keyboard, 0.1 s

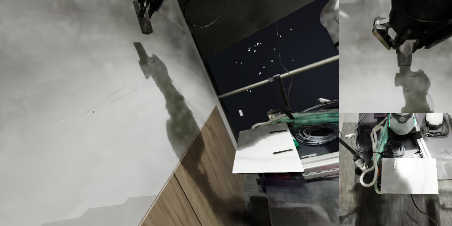R 40 -314 665, -79 45 42, 47 0 88, 50. Camera 437, -9 17 98, 89 45 0

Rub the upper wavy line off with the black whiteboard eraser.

> f4 s5 q1 l1 x40
